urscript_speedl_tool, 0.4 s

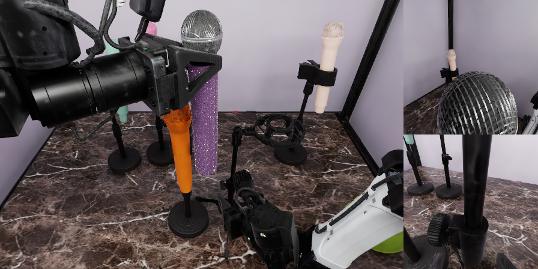R 66 539 410, -38 21 90, 92 -1 39, 55. L 0 149 328, 84 3 54, 54 -9 -84, 40. Camera 648, -1 64 77, 100 1 0

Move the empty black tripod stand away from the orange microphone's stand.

speedl(in_tool([0.001, -0.006, 0.026, 0.03, 0.00, -0.01]), a=5) # right
rq_move(104) # right
speedl(in_tool([-0.085, -0.026, -0.082, -0.02, -0.31, 0.11]), a=5) # left
rq_move(255) # left
